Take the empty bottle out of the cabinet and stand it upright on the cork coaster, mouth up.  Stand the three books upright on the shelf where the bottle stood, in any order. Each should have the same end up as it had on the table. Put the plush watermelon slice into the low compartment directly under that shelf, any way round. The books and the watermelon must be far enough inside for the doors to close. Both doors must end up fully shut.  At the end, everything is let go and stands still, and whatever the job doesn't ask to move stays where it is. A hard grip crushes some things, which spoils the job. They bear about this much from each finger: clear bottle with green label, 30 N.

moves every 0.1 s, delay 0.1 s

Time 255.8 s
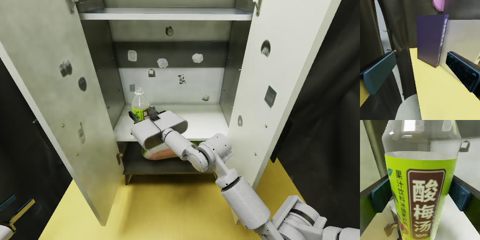C535 R462587385439505579579500561062e560614285 L354652338519513597598499481074e349611198 E500536

R500526471499506500500
R498527471500506500500
R497527471500506500500e501512473
R498534467500505499500e505513472
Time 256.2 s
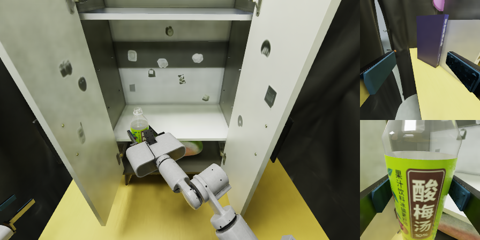C535 R461600370447505584585502553062e555624264 L354652338519513597598499481074e349611198 E500536

R500539464501505499500
R502546461500502499500
R504550459501498498500
R507553461500495499500
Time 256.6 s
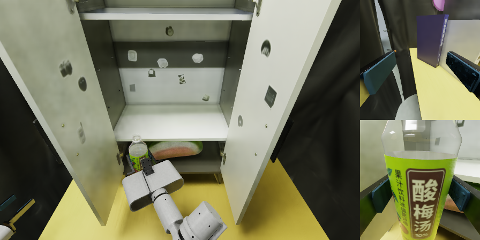C535 R463618355450505586586501550062e560630249 L354652338519513597598499481074e349611198 E500536

R509553462500493500500
R511553464500491500500e538516480
R512555464500489499500e540515484
R513552461501486498500
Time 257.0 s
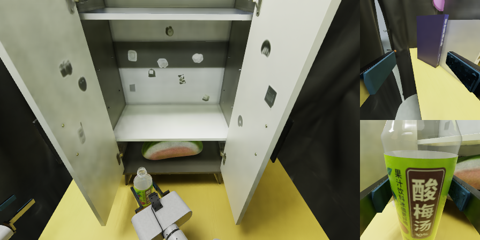C535 R466638341440505580580502560062e572636239 L354652338519513597598499481074e349611198 E500536

R513549456500483499500
R512543452500480499500
R511536448500478499500
R510529444500476499500
